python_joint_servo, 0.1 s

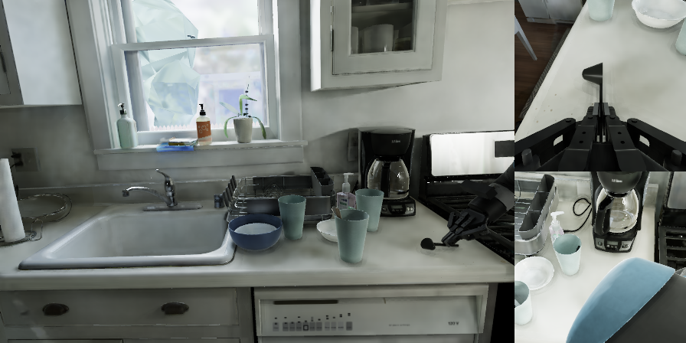R joints -236 -61 108 -103 -50 -135, 496 -218 29, 30 70 -64, 92 -40 -1, 4. Camera 61 629 426, 86 -47 -22, -49 -87 -5
arm.servo_j([-4.125, -1.066, 1.876, -1.805, -0.872, -2.356])
arm.gripper.move(0.004)

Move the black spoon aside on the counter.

arm.servo_j([-4.132, -1.065, 1.877, -1.804, -0.876, -2.363])
arm.gripper.move(0.017)
